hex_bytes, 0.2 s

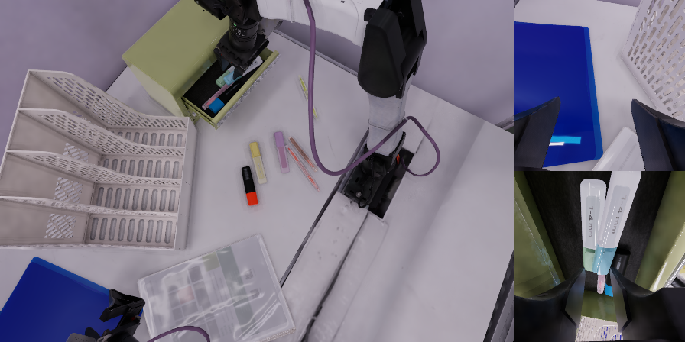R -67 601 418, -11 97 20, 78 21 -59, 32. L -336 641 -142, -84 19 50, 49 -12 87, 87. Camera 736, -1 97 25, 100 1 0

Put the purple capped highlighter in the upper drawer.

8007FC800800800800A64800800800800800800000
